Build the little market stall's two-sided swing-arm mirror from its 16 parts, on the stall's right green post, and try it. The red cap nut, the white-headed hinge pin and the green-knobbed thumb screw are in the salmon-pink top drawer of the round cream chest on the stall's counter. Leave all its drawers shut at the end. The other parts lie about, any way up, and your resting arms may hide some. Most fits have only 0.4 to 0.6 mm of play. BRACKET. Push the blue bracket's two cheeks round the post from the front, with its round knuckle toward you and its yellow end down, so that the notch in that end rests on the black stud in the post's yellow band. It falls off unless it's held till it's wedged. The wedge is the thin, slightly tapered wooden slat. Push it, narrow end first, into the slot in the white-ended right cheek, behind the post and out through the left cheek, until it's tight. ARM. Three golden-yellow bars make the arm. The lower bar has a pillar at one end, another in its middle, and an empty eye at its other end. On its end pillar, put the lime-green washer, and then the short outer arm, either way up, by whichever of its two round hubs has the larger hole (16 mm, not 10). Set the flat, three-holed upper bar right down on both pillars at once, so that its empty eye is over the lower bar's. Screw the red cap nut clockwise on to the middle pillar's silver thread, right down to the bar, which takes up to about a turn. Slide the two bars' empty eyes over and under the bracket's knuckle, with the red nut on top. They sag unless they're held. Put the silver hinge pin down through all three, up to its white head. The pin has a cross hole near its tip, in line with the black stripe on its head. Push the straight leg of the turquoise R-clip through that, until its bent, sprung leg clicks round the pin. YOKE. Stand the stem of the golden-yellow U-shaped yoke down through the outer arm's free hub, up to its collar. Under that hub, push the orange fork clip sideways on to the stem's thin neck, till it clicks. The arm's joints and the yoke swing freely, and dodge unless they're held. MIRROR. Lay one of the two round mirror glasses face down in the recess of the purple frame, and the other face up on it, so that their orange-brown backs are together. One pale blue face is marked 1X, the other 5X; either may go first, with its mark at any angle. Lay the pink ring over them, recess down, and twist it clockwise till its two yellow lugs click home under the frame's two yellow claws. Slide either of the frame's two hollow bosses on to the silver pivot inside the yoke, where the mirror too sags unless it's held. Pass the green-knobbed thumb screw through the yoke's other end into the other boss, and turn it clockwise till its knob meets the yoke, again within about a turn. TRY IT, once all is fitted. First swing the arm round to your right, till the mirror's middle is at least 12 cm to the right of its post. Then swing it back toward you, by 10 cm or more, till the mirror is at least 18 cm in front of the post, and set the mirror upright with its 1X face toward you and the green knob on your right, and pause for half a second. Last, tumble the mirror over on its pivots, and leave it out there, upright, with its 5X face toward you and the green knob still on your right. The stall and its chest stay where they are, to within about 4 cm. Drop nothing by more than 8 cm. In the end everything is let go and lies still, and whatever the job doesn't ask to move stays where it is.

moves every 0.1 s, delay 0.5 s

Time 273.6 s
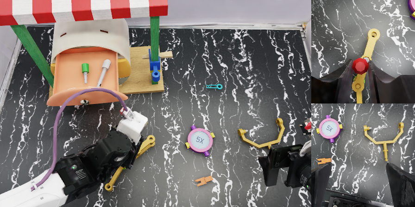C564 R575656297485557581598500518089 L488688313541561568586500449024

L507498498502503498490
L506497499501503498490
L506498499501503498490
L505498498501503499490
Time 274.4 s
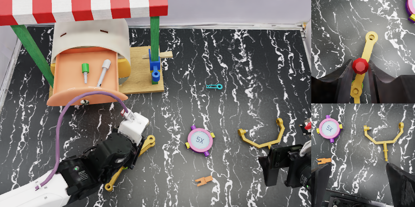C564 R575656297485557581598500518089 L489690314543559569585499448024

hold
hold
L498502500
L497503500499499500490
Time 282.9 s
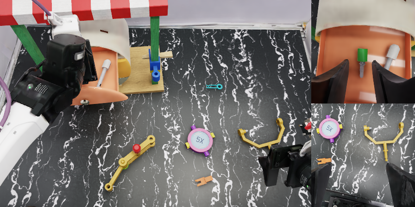C564 R575656297485557581598500518089 L453650355488553584599498516037

L504510504499505501500
L504508503499505501500
L505505503499505500500
L505503502499504500500
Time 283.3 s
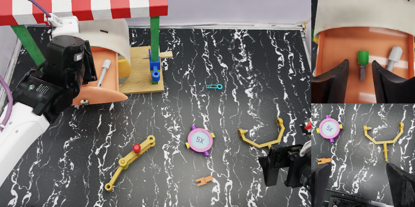C564 R575656297485557581598500518089 L452652356489553584599498515037

L504504501499504501500
L504504500499504501500
L504504500499503501500
L503503500
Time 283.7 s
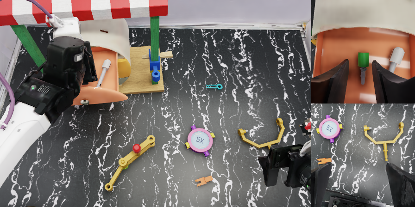C564 R575656297485557581598500518089 L452654357490552585599498513037

L502501500
hold
hold
hold
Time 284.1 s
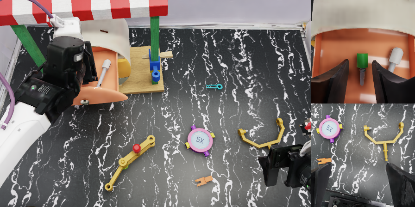C564 R575656297485557581598500518089 L453654357491553585599498512037

L501501501
L500504502
L500506503
L500508504
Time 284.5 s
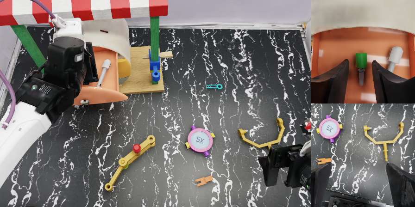C564 R575656297485557581598500518089 L453655357492553584599499510037

L500508505
L499507505
L499506505
L498506505
L497504504
L497502503
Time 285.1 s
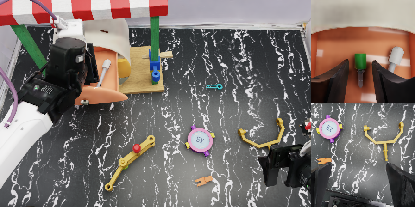C564 R575656297485557581598500518089 L454657358492553584599499510037

L497500502
L497500501
L497500501
L497500501
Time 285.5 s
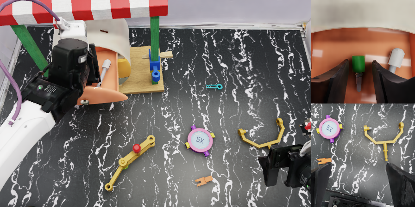C564 R575656297485557581598500518089 L454659359493553584600499510037

L497500501
hold
hold
hold
hold
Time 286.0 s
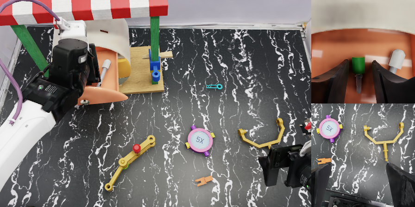C564 R575656297485557581598500518089 L454659360492553584599498510037

L500500500500501500464
L500500500500501500464
L500500500500501500477
L500500500500500500483
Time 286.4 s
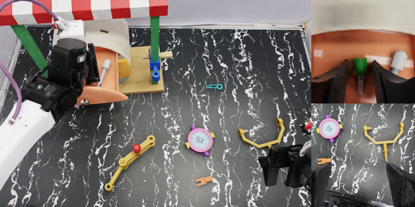C564 R575656297485557581598500518089 L453659360492553584599499510037

L500500499500500500483
L500500499500500499483
hold
hold
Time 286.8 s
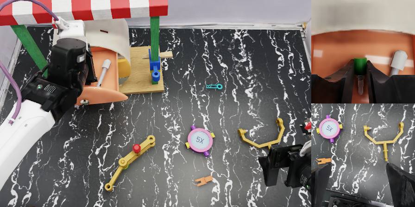C564 R575656297485557581598500518089 L453659360492553584600499510019

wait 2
L500496499
L500492499
L500489499
L500485499
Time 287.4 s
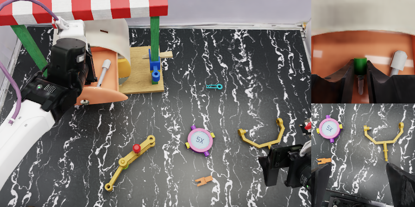C564 R575656297485557581598500518089 L453659360493553584600498509019

L500481499
L500477499
L500475501
L500475501
L500475501
L500474501
L500473501
L500474501
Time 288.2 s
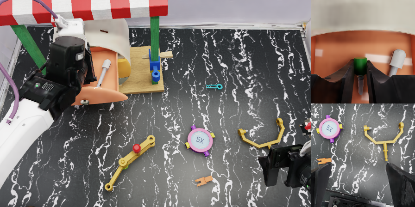C564 R575656297485557581598500518089 L453656359493554584600499509019

L500476500
L500476500
L500476500
L500475500
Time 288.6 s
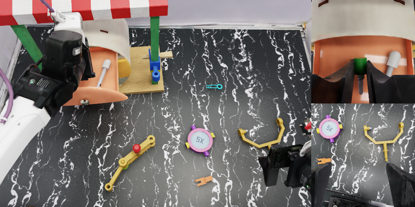C564 R575656297485557581598500518089 L453652359493553584600498509019

L508475496499505501490
L517476493498510502490
L528482488496518503490
L537488485494524504490
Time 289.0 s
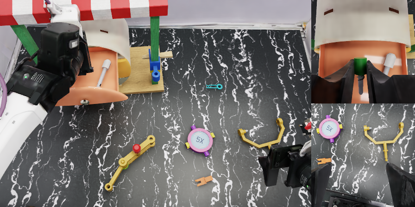C564 R575656297485557581598500518089 L453646360493553584600498509019

L547494481492531505490
L551496479492534506490
L555496477493537506490
L557496475494540505490
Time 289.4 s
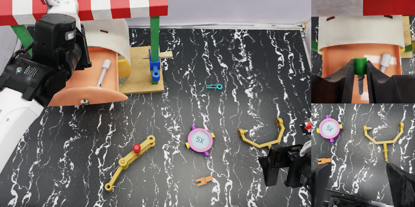C564 R575656297485557581598500518089 L455640359497554584600498505019

L562495473495544504490
L566494471495547503490
L572507474496549502490
L576521477497550501490
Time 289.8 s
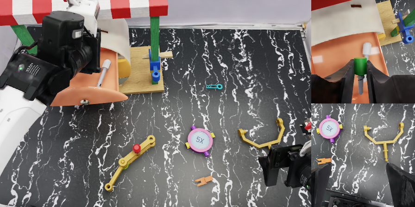C564 R575656297485557581598500518089 L467640354518560578597502477019

L575542484498546499490
L574554492500543497490
L573562498502540495490
L574562502503539494490
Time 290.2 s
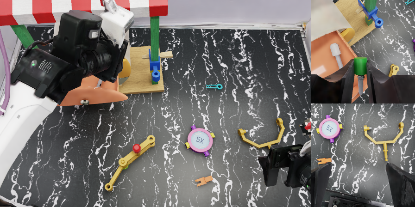C564 R575656297485557581598500518089 L484641347544565562580503440019

L576558503505538491490
L576555503506538488490
L574552501506537486490
L573550500506536485490
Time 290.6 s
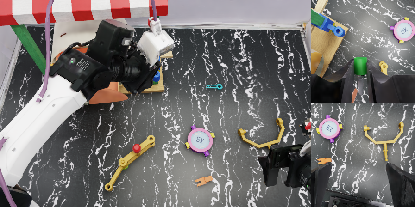C564 R575656297485557581598500518089 L503659343563569535550498414019

L571543501506534484490
L571534502507533483490
L556519500507526485490
L541510497506520488490
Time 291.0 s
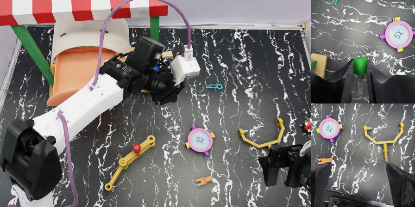C564 R575656297485557581598500518089 L521683345574566512520495402019

L525502493504513491490
L519496496504509492490
L517495496503507493490
L515498495502506494490
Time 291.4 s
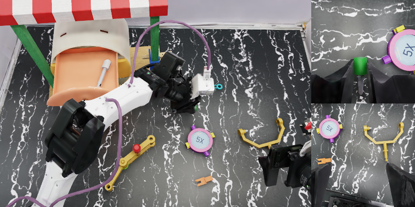C564 R575656297485557581598500518089 L538703346580560492493495400019

L513501494500506495490
L511503492500505496490
L510504492499505497490
L510504491499505497490
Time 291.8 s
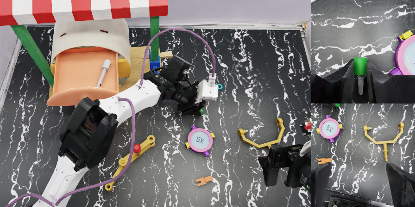C564 R575656297485557581598500518089 L541706346582556488486499401019

L509504490498505498490
L508503490498505498490
L508501490498504498490
L508499490498504498490
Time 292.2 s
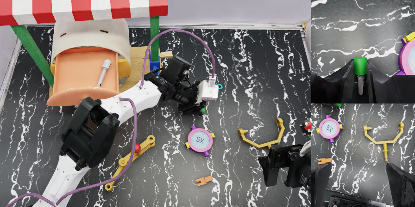C564 R575656297485557581598500518089 L542707347583555488485501401019

L508499490498504498490
L508499489498504498490
L507500490498504498490
L506500492499503499490
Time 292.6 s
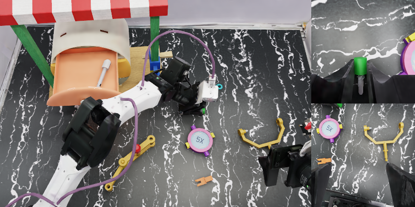C564 R575656297485557581598500518089 L542709347583555488485501401019

L504500495
hold
hold
L499499502
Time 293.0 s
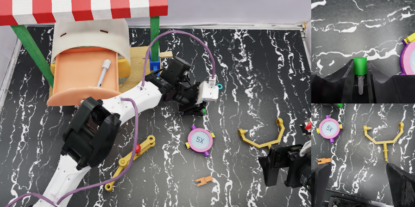C564 R575656297485557581598500518089 L543708346583554486484500401019

L499499502
L499499502
L499499502
L499499502
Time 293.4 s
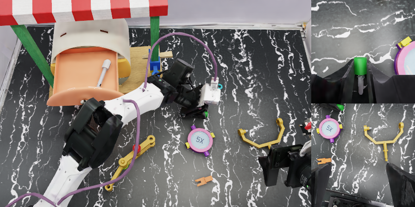C564 R575656297485557581598500518089 L544709344583553484481500402019

L499499502
L499499502
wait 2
L500499501500500500528
L500499500500500500528
L499499500500500500526
hold
L499495499
L499490499
L500482499
L500474500
L499466500501499499500
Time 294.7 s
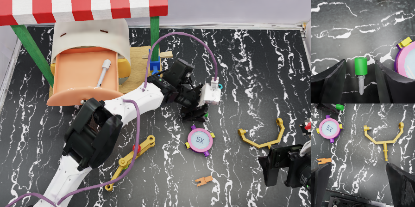C564 R575656297485557581598500518089 L544708344583553484481500402046

L497460500501498500500
L480444498500490502500
L465425498500482504500
L451411496501476506500
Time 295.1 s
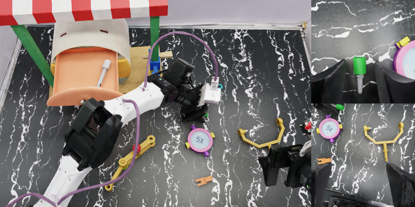C564 R575656297485557581598500518089 L544708344583554483481499402046

L441411497500471508500
L437423497498468509500
L433441493494467512500
L432451490491466512480
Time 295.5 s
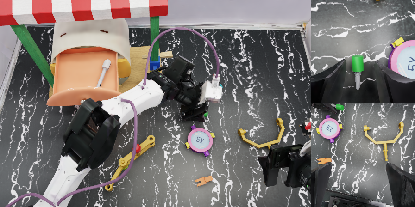C564 R575656297485557581598500518089 L541700342581556485484495401046

L432452489491465511480
L431450489492465510485
L430445489493464509500
L430451495495462508500
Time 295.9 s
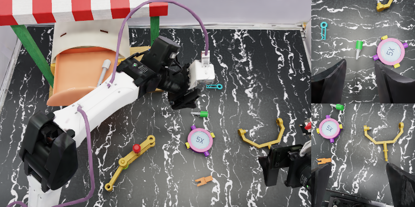C564 R575656297485557581598500518089 L527670342581558507509500400046

L430457500497459506500
L433476505498457505500
L438490510499457504500
L444500514500459503500
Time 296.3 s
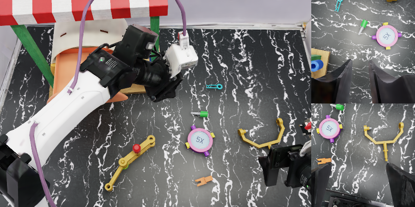C564 R575656297485557581598500518089 L510655339571566524536495407026

L447508515500460503500
L451508518502462502500
L453504519505463500500
L455499519507465499500
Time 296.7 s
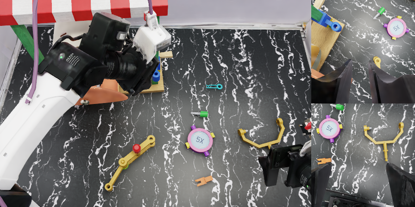C564 R575656297485557581598500518089 L494644341556570545566496425026

L456496519509465498500
L457495519510466498500
L457496519510466498500
L466496515509473498500
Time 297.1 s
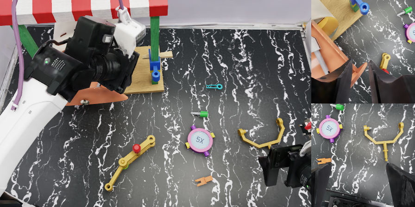C564 R575656297485557581598500518089 L482648344536574557586497449026

L476494511508481499500
L485492507507488499500
L489491505507491499500
L490492504506492499500
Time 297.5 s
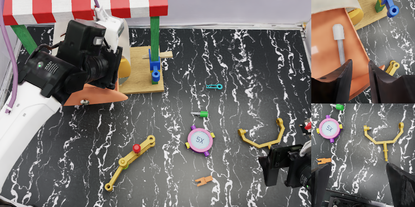C564 R575656297485557581598500518089 L472650348519572566596498474026

L490492504506493499500
L491493503505494500500
L493495503504496500500
L496499502
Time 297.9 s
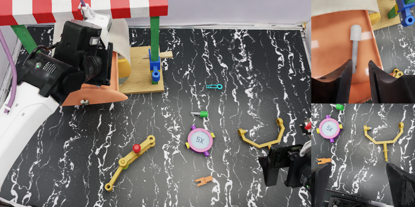C564 R575656297485557581598500518089 L468650350512571569599498484026

L499502501
L500503500
hold
hold
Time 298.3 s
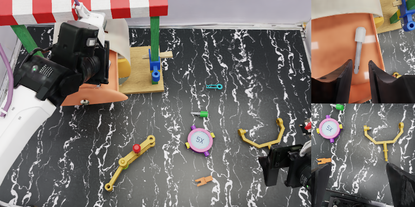C564 R575656297485557581598500518089 L466648351509567574599498489026

hold
hold
hold
hold
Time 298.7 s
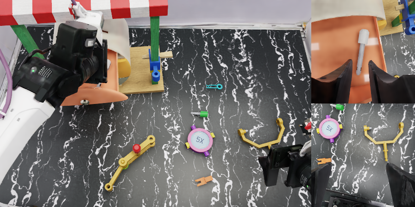C564 R575656297485557581598500518089 L466648351508566574600498491026

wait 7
L501510503
L501517506
L501516507
L501511508
L502506510
L503508510502501500500
L502510510
L502510510
L502511510
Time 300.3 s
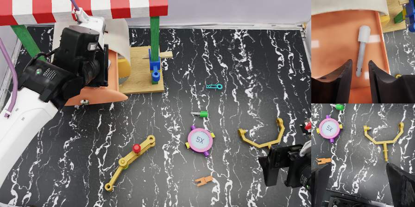C564 R575656297485557581598500518089 L465653351508568573600499491026

L502510509
L502510509
L502509509
L502509508
